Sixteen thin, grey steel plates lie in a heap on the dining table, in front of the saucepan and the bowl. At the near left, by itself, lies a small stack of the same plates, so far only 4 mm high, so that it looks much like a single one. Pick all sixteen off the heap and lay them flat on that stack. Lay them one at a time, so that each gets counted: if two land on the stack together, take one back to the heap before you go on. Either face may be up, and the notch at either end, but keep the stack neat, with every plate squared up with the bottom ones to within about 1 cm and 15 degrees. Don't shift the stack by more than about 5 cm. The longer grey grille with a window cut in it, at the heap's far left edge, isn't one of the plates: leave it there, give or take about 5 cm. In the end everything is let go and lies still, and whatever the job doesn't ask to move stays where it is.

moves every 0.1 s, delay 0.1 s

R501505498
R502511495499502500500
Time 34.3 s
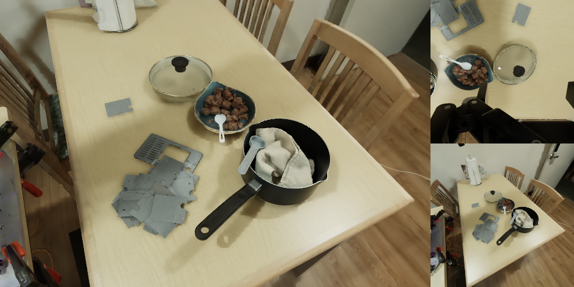C553 R461534362499595530435477573087e356465284

R504524489497503500500
R508535483496505500500
R512550476494508500500
R514560470492510500500
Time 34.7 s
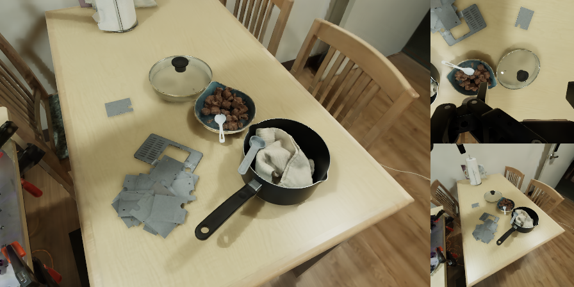C553 R461540359499596528437478574087e356465285

R515568467491511500500
R515572465491511500500
R515573464490512500500
R515574464490512500500
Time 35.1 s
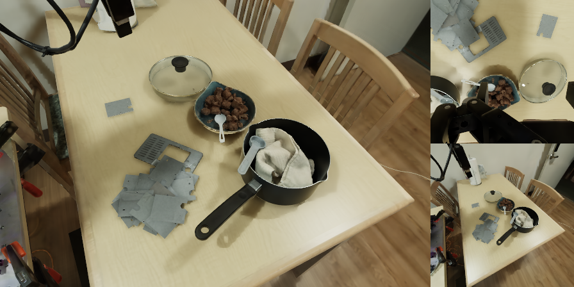C553 R465560350500598520445483582087e360464289

R516574464490512500500
R516574465490512500500
R516571466490511501500
R515568468490510501500
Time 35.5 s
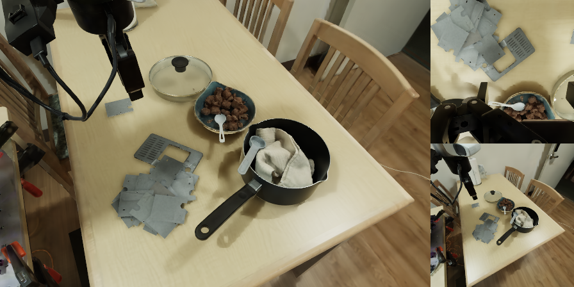C553 R468583340500599511455490589087e370461295

R515560472492509501500
R514553476493508500500
R512541481494507500500
R510532485495506499500
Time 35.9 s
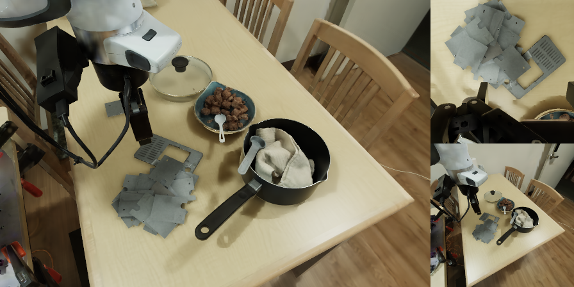C553 R471601332499600504462496593087e384461302

R509520490496504499500
R508511493497503499500
R507504496
R508500497
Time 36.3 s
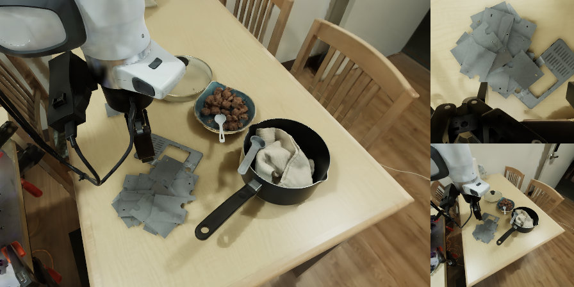C553 R471608329498600501465499594087e391462304

R508498498
R508498498
R508498498
R507498498
R506499498
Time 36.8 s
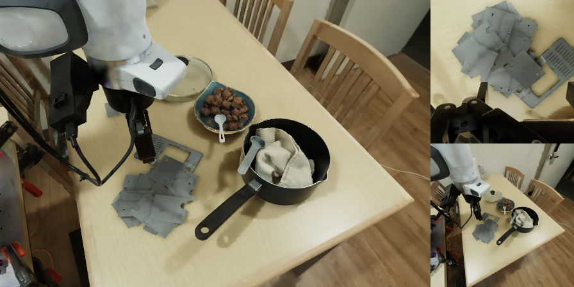C553 R472608329499600500466499594087e391462305

R504500499
R502501500
hold
hold
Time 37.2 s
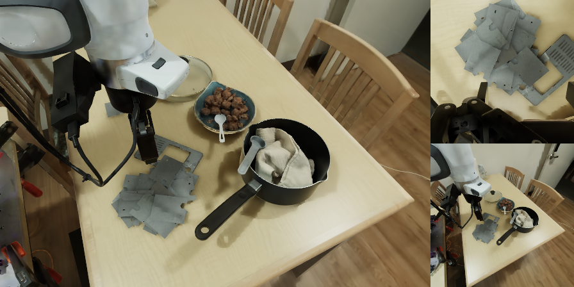C553 R473607328500600500467500594087e392462305

hold
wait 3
R501504497501502500500
R503508494501504500500
R507519487503508502500
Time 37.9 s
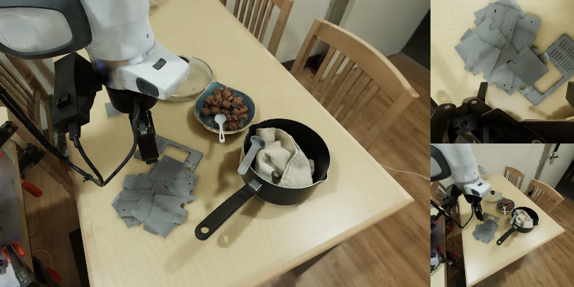C553 R473608328500600500467500594087e393462305

R510529481504512503500
R515542474506517504500
R519552469507520505500
R521559467507521506500
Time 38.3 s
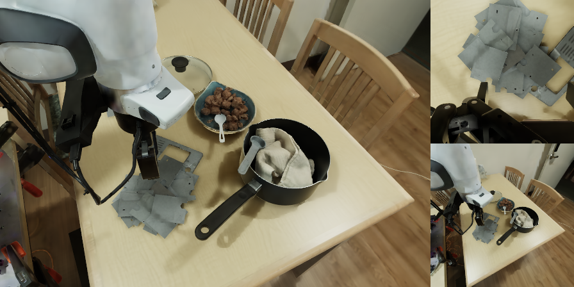C553 R476615323498600504481496598087e401464306

R522562467507521506500
R520558475506517505500
R516552484505514504500
R512540494503508502500
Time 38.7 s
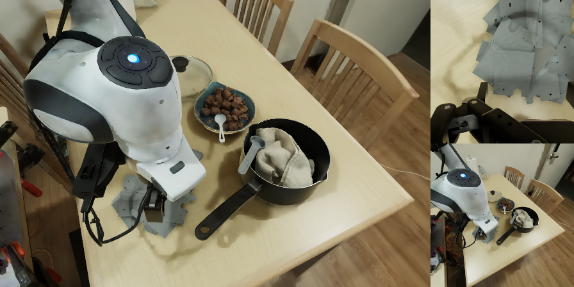C553 R480631313494599511504490599087e418472308

R508529500503504500500
R505517503
R504509503
R503503501
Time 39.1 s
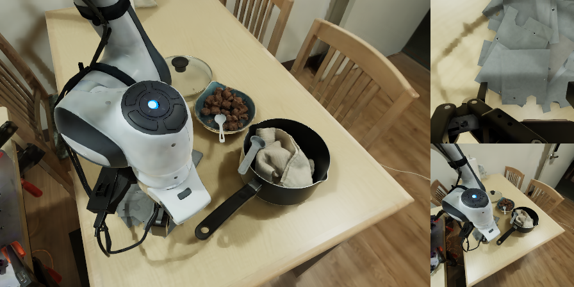C553 R482641312493599512510488599087e428478308

R502500500
R502499500
hold
hold
hold
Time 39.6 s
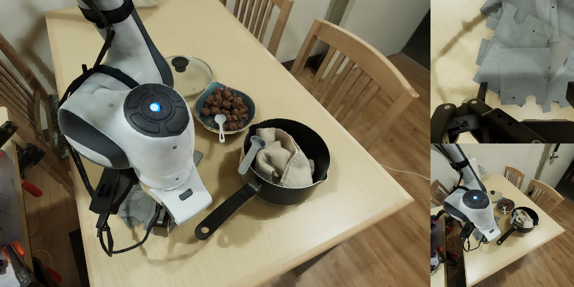C553 R482641312493599513511488599087e429479308

hold
hold
hold
hold
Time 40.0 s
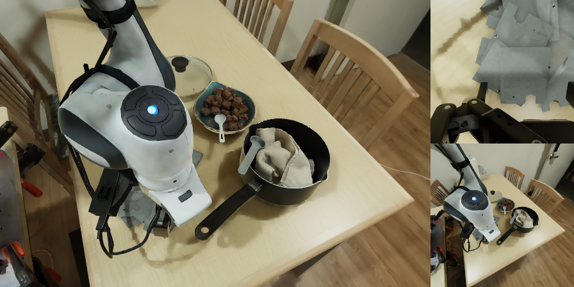C553 R483641312494599514510487599087e429479308

hold
hold
R499504501
R499509501501499499500
R499513502
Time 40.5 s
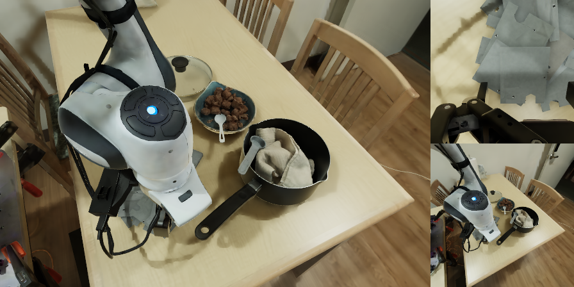C553 R483641312494599514509486599087e429479308

R498516501
R499514501
R500511501
R502507501
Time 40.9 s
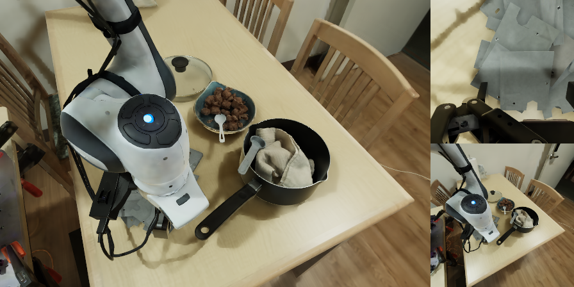C553 R482645313495599515509486599087e432481307

R502504501
R502503500
R501502500
hold
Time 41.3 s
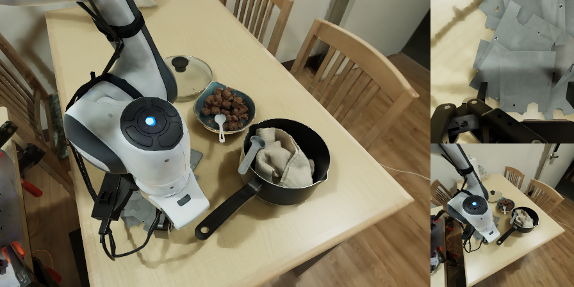C553 R482646313495599515508486599087e433482307

hold
hold
R500502500
R500503500
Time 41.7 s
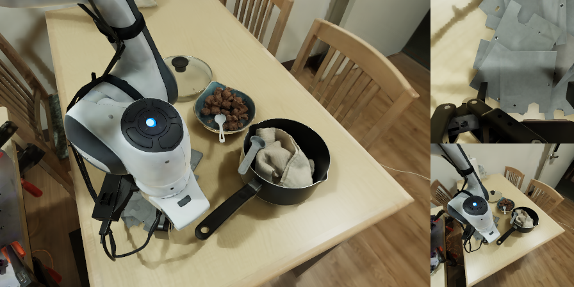C553 R482646313495599515509486599087e433482307

hold
hold
hold
hold
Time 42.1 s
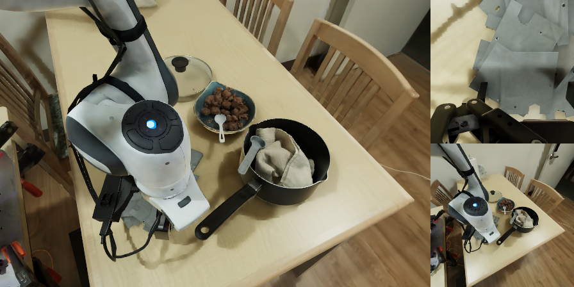C553 R482647313495599515509486599087e434483307

hold
R500499500500500500460
R500498500500500500460
R500498500500500500461
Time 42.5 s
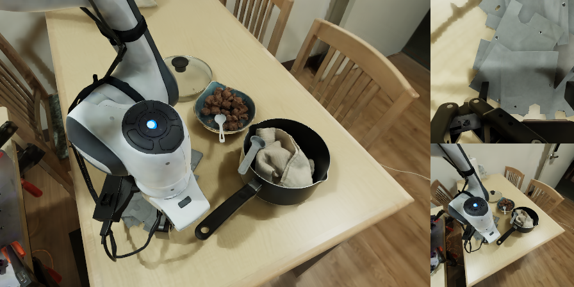C553 R482647313495599515509486599080e434483307

R500498500500500500470
R499498500500500500479
R497499502500500501487
R497499502500500501487
